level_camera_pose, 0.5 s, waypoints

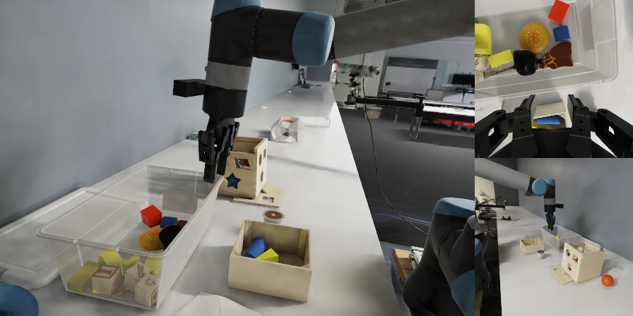R -27 194 558, -7 100 3, 35 0 94, 41. Camera 361, 2 29 96, 100 -7 0
R493549389493600503535500594041

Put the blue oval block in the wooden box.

R470552402496600507512493599041
